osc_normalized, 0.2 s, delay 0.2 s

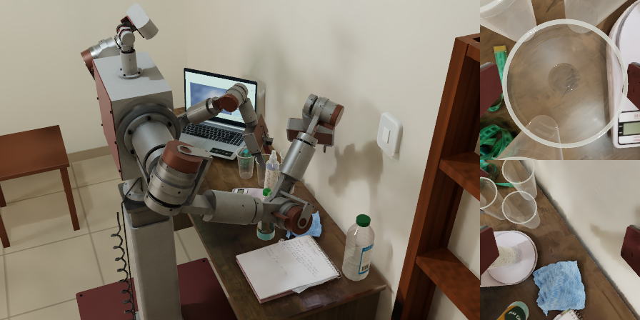R 577 -53 288, 31 44 -84, 82 -58 1, 84. L 508 168 117, 28 -21 -94, -59 -81 0, 84. Camera -251 -1454 1335, 31 77 -56, 93 -37 0

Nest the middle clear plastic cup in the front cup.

[0.000, 0.000, 0.000, 0.000, 0.000, 0.000, -1.00, 0.000, 0.000, 0.000, 0.000, 0.000, 0.000, -0.83]
